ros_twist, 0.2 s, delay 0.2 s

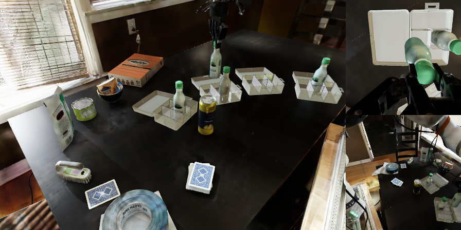R 590 -323 237, -1 -2 -100, -77 63 0, 28. Camera 195 495 546, 49 -63 -60, -80 -60 -3

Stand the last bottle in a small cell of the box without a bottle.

twist: {linear: {x: -0.104, y: -0.074, z: 0.002}, angular: {x: -0.02, y: -0.01, z: -0.09}}
gripper: {position: 0.000}
